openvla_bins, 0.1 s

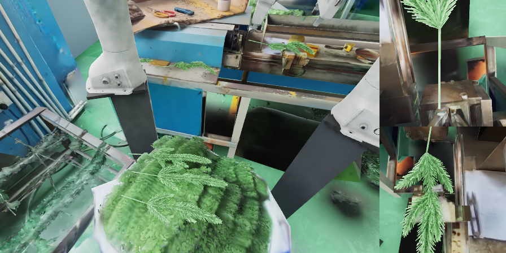R 504 -437 793, -18 54 83, 29 -77 56, 78. L 287 -444 859, -17 57 80, -39 71 -58, 35. Camera 380, 0 -67 -75

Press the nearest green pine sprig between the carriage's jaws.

128 128 128 128 128 128 255 128 128 128 128 128 128 119
